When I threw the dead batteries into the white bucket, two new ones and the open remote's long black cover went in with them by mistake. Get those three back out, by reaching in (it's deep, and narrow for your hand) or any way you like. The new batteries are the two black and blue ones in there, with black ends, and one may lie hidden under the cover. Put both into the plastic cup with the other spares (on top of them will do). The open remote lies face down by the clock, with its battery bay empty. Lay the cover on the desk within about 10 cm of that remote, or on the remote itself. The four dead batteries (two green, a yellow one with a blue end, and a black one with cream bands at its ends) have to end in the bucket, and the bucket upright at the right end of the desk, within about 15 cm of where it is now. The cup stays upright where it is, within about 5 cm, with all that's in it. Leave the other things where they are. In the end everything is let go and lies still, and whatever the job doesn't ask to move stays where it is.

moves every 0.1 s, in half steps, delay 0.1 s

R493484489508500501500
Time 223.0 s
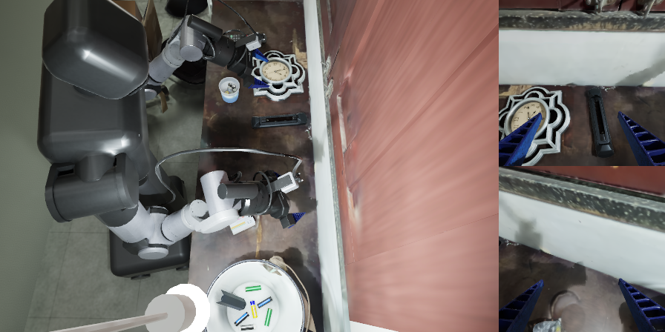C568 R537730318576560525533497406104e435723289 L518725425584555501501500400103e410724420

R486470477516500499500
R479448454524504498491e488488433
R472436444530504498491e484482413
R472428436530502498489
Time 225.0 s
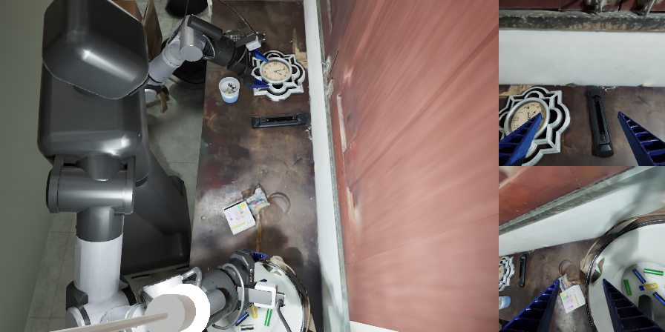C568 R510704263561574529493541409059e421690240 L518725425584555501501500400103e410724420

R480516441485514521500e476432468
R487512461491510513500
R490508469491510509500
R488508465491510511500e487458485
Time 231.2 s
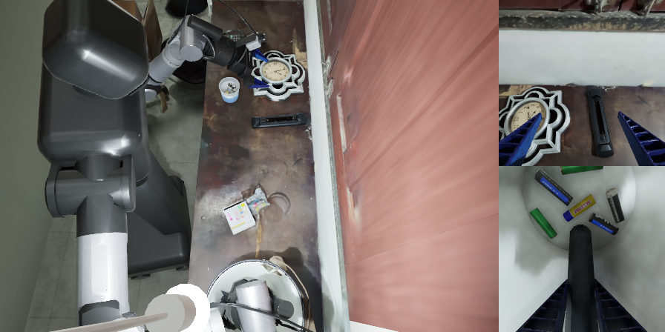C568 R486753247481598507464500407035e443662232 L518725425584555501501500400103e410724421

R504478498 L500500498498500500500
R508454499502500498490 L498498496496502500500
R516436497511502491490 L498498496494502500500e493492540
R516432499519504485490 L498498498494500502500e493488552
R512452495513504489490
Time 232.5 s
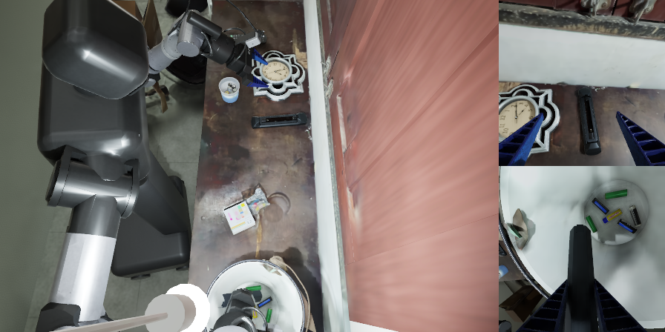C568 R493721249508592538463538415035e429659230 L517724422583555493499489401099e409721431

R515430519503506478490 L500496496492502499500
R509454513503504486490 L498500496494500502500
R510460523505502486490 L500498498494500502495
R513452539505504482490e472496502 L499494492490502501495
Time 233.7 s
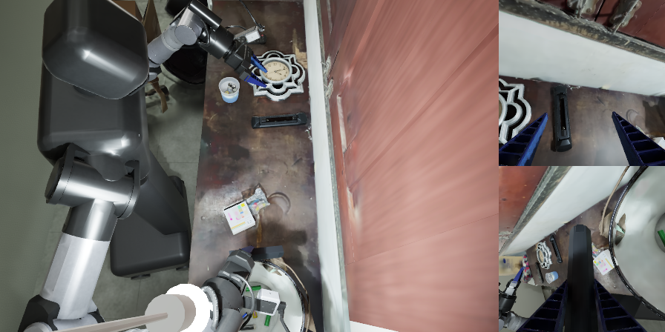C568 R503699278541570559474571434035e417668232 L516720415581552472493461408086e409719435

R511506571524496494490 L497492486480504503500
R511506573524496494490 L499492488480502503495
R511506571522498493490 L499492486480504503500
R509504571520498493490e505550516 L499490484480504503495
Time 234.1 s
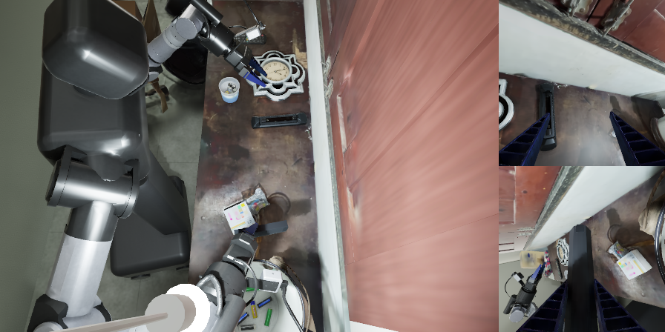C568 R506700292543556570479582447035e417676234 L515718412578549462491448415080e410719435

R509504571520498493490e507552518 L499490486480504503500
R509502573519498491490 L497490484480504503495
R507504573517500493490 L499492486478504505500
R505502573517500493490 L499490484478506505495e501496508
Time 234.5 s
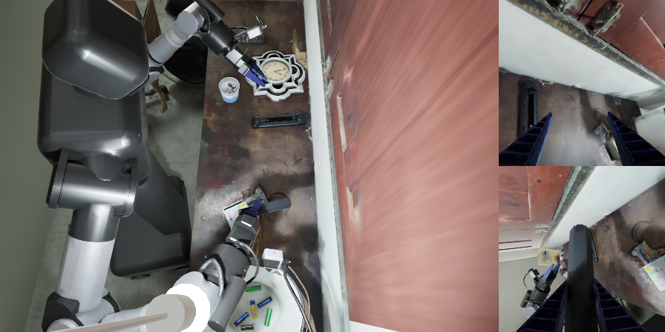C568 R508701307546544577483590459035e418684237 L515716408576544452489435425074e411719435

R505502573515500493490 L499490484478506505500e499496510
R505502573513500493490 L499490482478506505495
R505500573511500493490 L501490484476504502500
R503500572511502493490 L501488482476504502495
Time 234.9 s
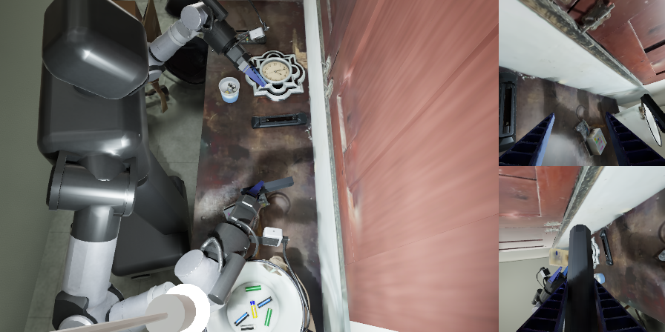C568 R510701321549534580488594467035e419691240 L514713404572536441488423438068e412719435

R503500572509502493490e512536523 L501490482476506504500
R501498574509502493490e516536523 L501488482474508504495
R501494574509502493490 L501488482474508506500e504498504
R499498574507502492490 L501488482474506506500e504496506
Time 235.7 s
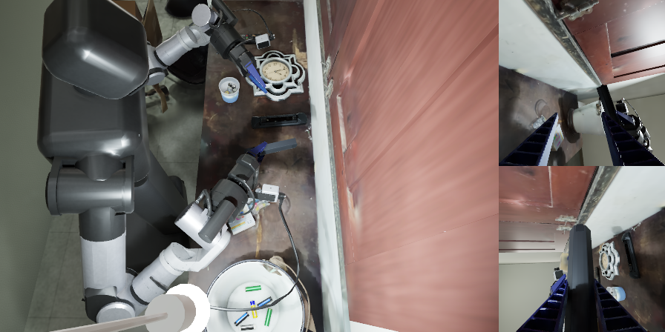C568 R513702348557522579496597476035e426704250 L514708396564516424488405470059e415720433

R501494574506502494490 L505486478472510506500e510498501
R501492574506500494490 L505486478472510506500e510496503
R501496570506500496490 L507490480474508506500
R499498542e503528550 L505494486484506503500
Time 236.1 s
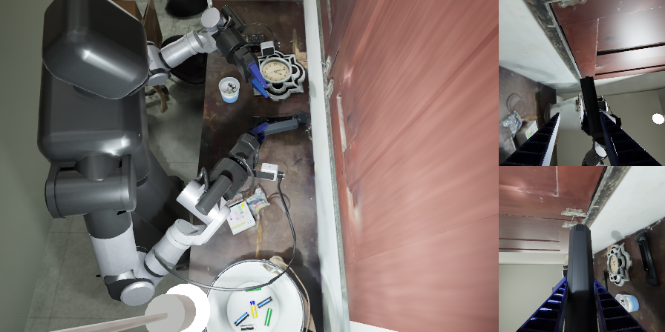C568 R514701363559516579500598480035e430714263 L515704391558502418491401492055e418720432

R498498534502500498490e499522544 L503494488486506501500
R504498536502502496490 L505490486484506503500e508496507
R501496540 L505492488486506505500e505494510
R500498530502500498490 L503498492490504503500
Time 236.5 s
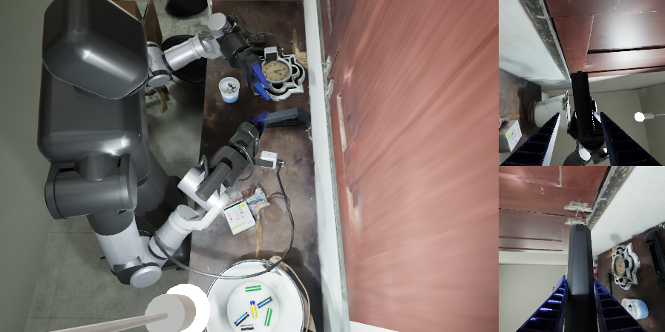C568 R514701371560513579502598482035e430720274 L516702388554492416493400505055e420720431

R500498524 L503496492490504501500
R501500520 L503496490490504501500
R501498518502500498490 L505496492492504501500
R499498514 L502498494494504502500e501494514
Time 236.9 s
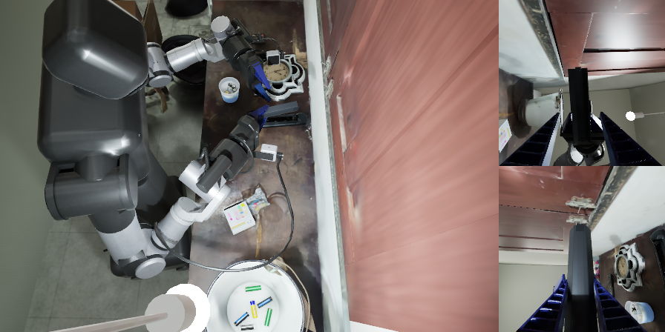C568 R515700375561512579503598483035e431721278 L517702387552488415494401511055e421719431

R499500512e508498497 L502496494494502500500e499494518
R501500512e512498495 L502502496496502502500
R501500512 L500500496496502502500
R499498510500502498490 L500498496496502502500
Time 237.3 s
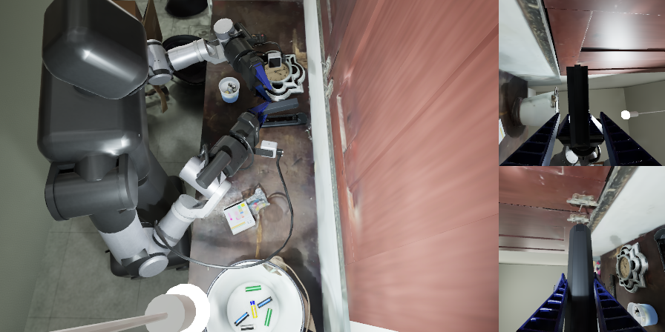C568 R515700378561511579504598483035e432721279 L517701386551485415495401515055e422719432

R500500506 L500498496
R498500504e505498490
Re507496488
hold
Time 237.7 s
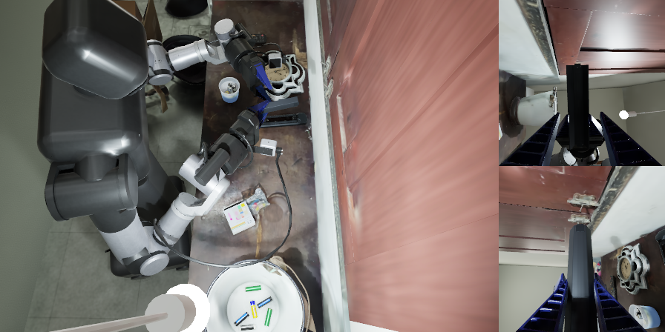C568 R515700379562511578504599483035e432721280 L518701386550484415496401516055e422719432

hold
hold
L507500482
L514498469
L512496477
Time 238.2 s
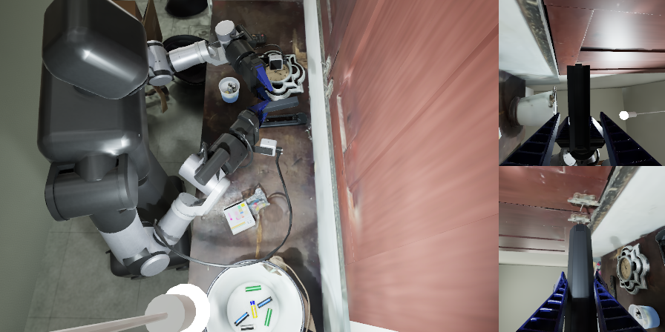C568 R515700379562511578504598483035e432721279 L518701383550484415496401516055e423719431

L509496483
L511498481
L509496481e507494511
L509496487e505492516
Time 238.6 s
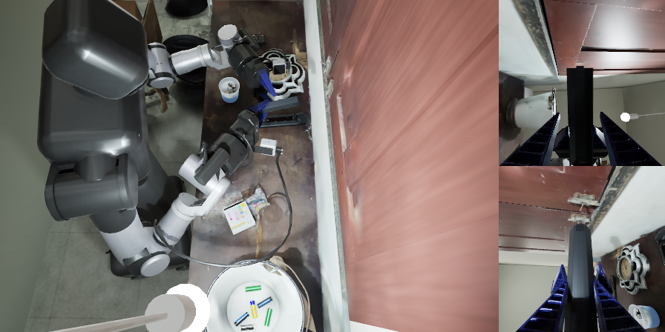C568 R515700379562511578504598483035e433721279 L521700379550483415496402517055e425719430

L505500492
L505498492
L507498492
L507498488
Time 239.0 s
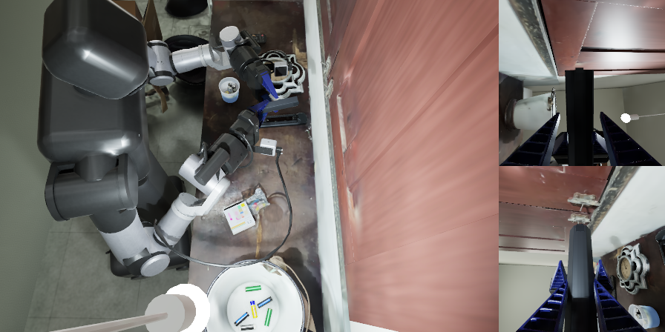C568 R515700379562511578504598483035e433721279 L522700377550484415496401517055e425718431

L507498490
L504498494500502500460e503494512
L502500498500500500460e503494516
L502504500500500500460
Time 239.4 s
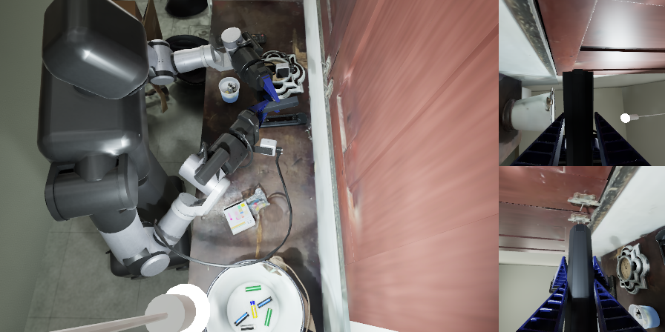C568 R515700379562511578504598483035e433721279 L523699375549483415496402517038e426718431

L502502500500500500465
L502500502500500500466
L502500502500498500466
hold
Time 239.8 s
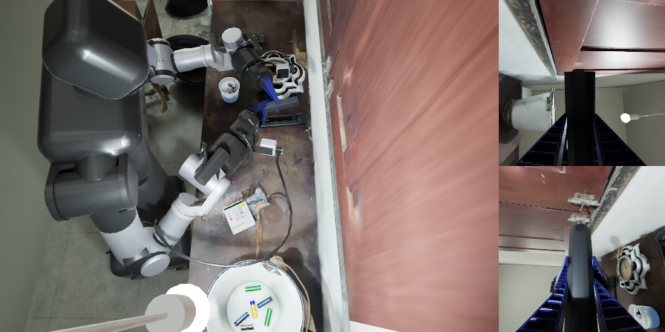C568 R515700379562511578504598483035e433721279 L523700375549483414496402517035e426717432

hold
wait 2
R500500500500500500516
R500500500500500500516
R500500500500500500514
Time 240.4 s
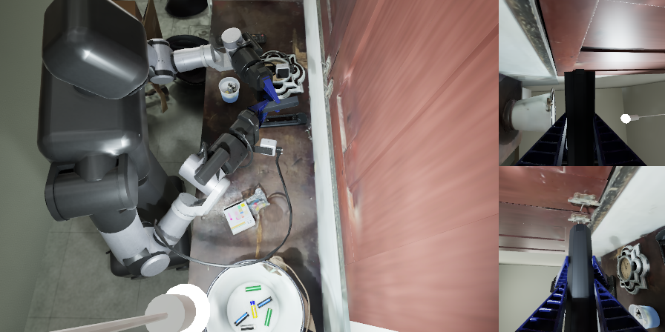C568 R515700379562511578504598483042e433721279 L523700375550483415496402517035e426718432

L496500498
L496500498
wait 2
R485498479498498500500 L493506508504500500490
R471496460494496502500 L489514517508500501490
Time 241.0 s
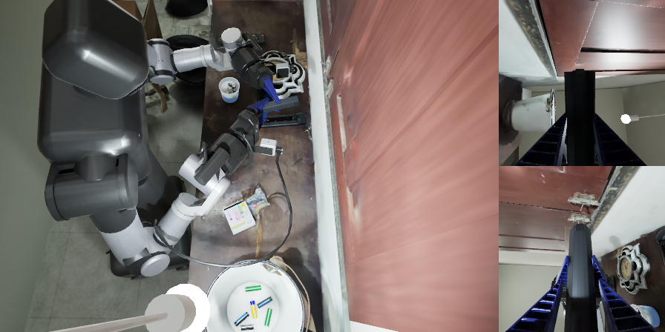C568 R513700378561511579504598483050e432720276 L522700376550484415496401516035e425717433

R482502441492496501500 L488518525512500501490
R496504436492496499500 L490516523512498501490
R515512431490498499496 L493518518514498503490
R521512433490498499500 L495524512518498503490
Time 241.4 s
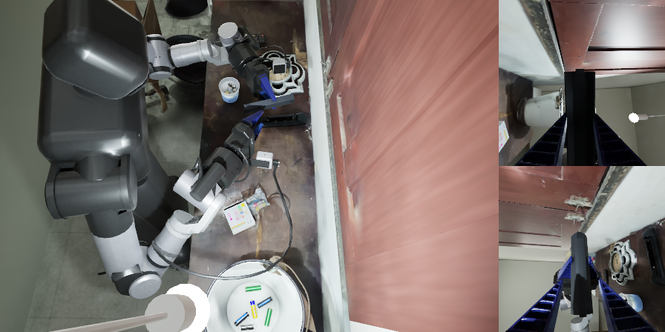C568 R511701367558516580504598478050e431714264 L520703380550491414497400508035e423716436

R525516432490498499495 L497524510520498503490
R523514431490496499500 L497524508520498503490
R523514429488496499495 L498522506520498503490
R521512429488496499500e498438448 L498522504520498503490
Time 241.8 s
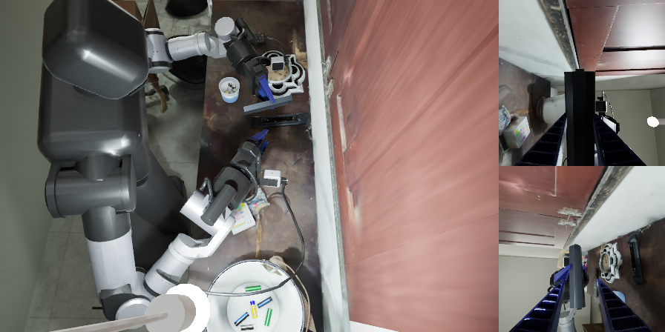C568 R515703352554522581505596471043e433700247 L520709382552507415500400492035e422714442

R519512429488496499495e491446459 L500522502520498501490
R519512427488496499500 L500524502520500501490
R517510427488496497495 L500522504520500503490
R515508427488496497500 L500520504520500503490
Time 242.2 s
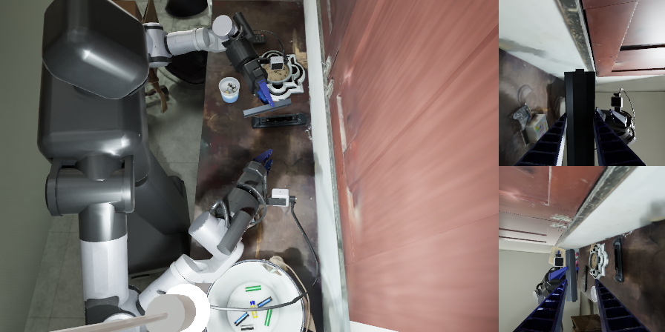C568 R517706338550528582508593464038e432690239 L520715383552521417502403477035e421712445

R515506429488494499500 L500520502518500501490
R513506427486494499500 L500522502518500503490
R511504427486494497495 L500522502520500503490
R509504428486494495495e496496498 L500520502520500501490
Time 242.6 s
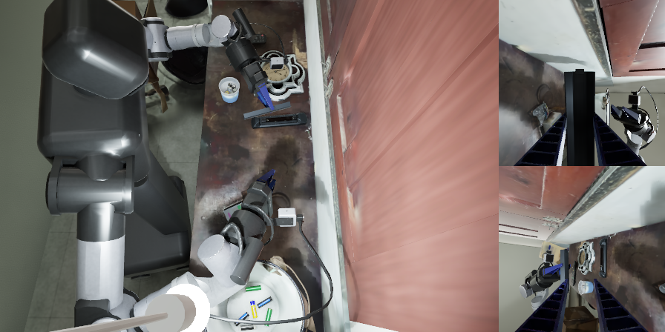C568 R519707324546535582512589456034e430687237 L520720384552534421505407464035e422709449

R509504426486494495495e498494498 L500520502520500501490
R509502428486494497500 L500522502520500503490
R507502426484496497500 L500520502520502503490
R505502428484498495500 L500522502520502503490
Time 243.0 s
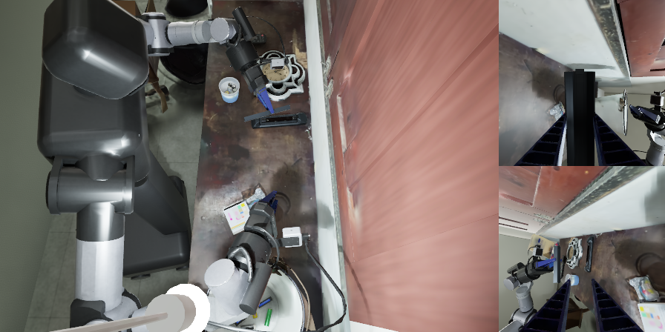C568 R519708311543541580517584448030e430685236 L520724385551544427507413452035e424707451

R501504428482498497500 L500522502520502503490
R499502428480498497500 L498522502520502503490
R499500428480498495500 L500522504520502503490
R499502430480498495500e492488495 L500522504520502503490
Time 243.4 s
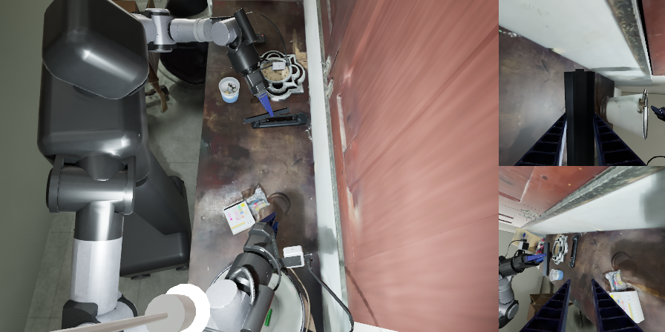C568 R519709294542551575522574437030e428680234 L520730386549558435509422438035e427704452

R497502430478500495495e490490495 L500522504520502503490e518496495
R497500430476502492495 L500522502520502503490e518498493
R493500429474502492500 L500522500518502503490
R491500429474502494500 L500522500520502503490
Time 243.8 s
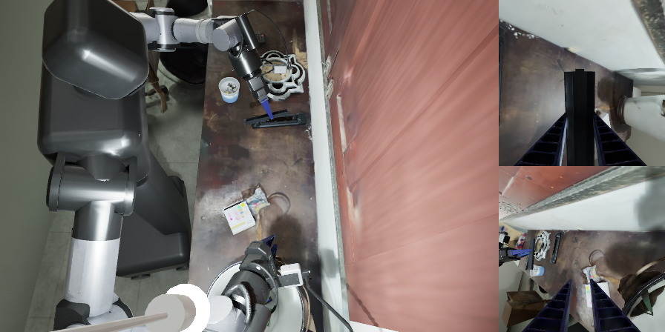C568 R518710282544560566524563426026e426677233 L520735387547567442510431428035e431703452

R491502431474502494500 L502524502520502505490
R491504429474502494500 L502522502520504505490
R489510431472500494500 L502526506520502505490
R488514433470500494500 L502526504518502503490
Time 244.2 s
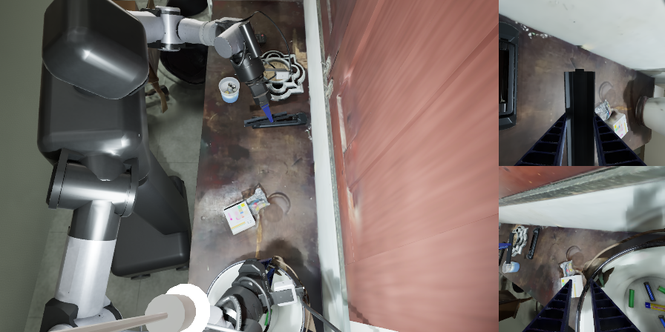C568 R515711265548571552527544414026e422673232 L520740388544577454511444418035e436700451

R488520437470500496500 L502528504518502505490
R488526439470498496500e486504503 L502528504520502505490
R488536445470496498500e488508503 L504526504520502505490
R489542451472496500500 L504526504520502505490
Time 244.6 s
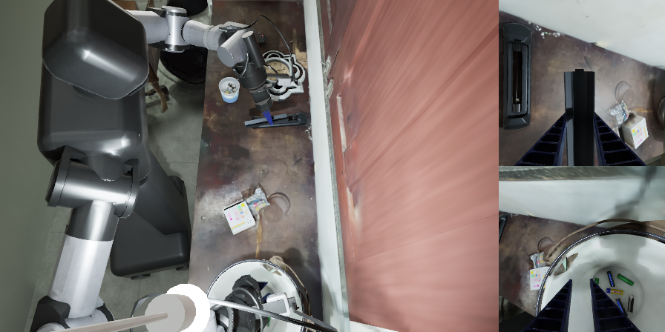C568 R513717252549580535529523407026e418672232 L520746389540584465512457411035e441699448

R488552463474496502500 L504528506520502505490
R488560471476494504500 L504528506518504507490
R489564483478492505500 L504528506518504507490
R493568489480494507500 L506528506520502505490
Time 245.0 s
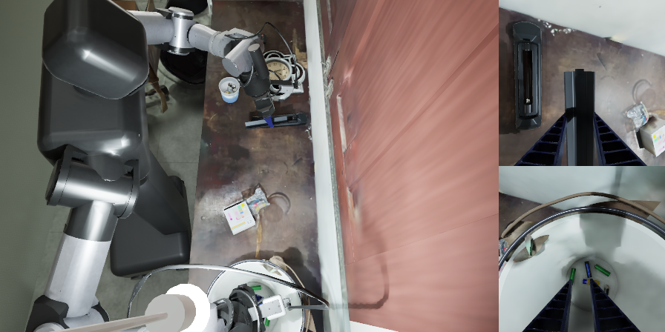C568 R511729245547586521532505406026e417673233 L521752391536590476511470405035e446698445

R494568498484492505500 L506530506520502505490
R498566500488492503500 L505532508520502507490
R498568502492494501500e503532508 L505532508520502507490
R500566502494494500500e501536512 L508530507518504507490
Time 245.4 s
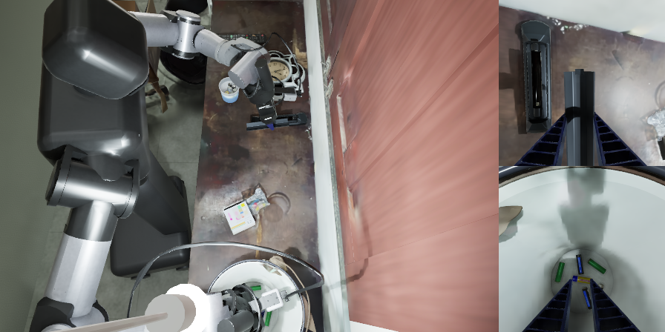C568 R510742244544589514537497407026e417675233 L522758392532594487511483402035e451697440

R502540502 L506518506512502505490
R502532500 L504514506508500503490
R504536498498498498500 L504516506508500503490
R502538502 L504516504508502503490
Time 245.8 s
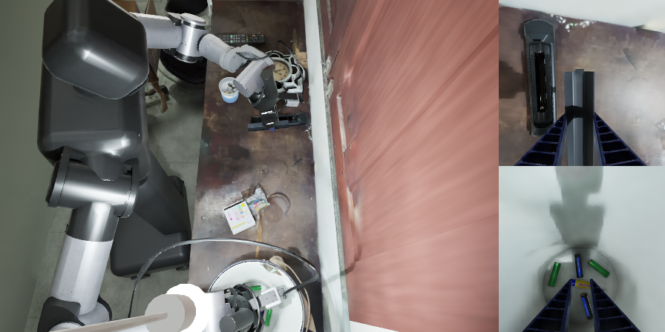C568 R510751244544589514539495408026e417680235 L523762393529596495510491401035e454696436

R502528502498498498500 L504510504506502502490
R502522500 L504508504506500502490
R502520500 L504508504
R504516500 L504508502504500502490
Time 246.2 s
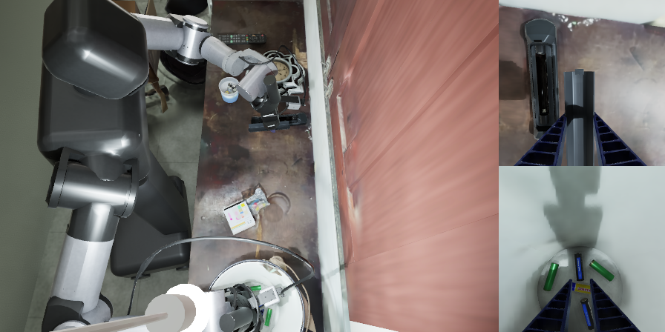C568 R510757244544589513540493409026e417682236 L524764394527596499509496400035e456696434

R502512500500498498500 L504508502
R502512500 L502506502504500500490
R500514500 L502506502
R502512500 L502506500504500502490
